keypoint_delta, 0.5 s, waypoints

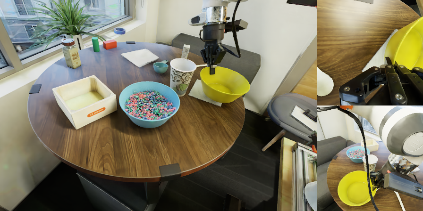R 239 335 593, 14 91 -40, 29 -42 -86, 4. Camera 391, 6 67 74, 100 -9 0

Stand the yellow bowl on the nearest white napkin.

R498500502503497495500500503
